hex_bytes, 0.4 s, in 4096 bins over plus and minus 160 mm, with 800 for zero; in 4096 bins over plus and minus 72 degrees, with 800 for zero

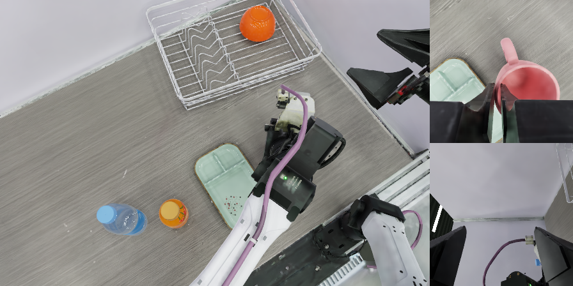R 253 394 290, -67 -2 74, -6 100 -2, 87. L 136 618 211, 6 71 70, 99 1 -10, 7. Camera 758, 0 94 33, 100 0 0

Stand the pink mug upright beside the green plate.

80080080080080080000074881B8B77F27AD809FFF
